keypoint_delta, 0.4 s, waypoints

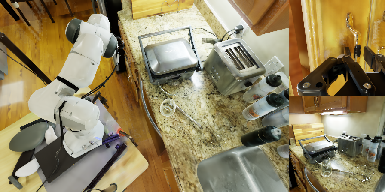R -181 995 924, 71 67 22, -64 74 -20, 26. Camera 871, 0 90 43, 100 0 0

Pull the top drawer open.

R500500501502498501496504499
